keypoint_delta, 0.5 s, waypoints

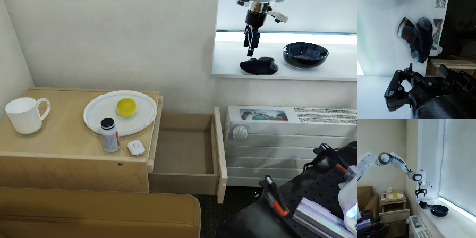R 287 507 1056, -7 100 -1, -3 -1 -100, 85. Camera 829, 0 64 77, 100 0 0

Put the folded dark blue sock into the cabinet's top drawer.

R523511511510499498523502507
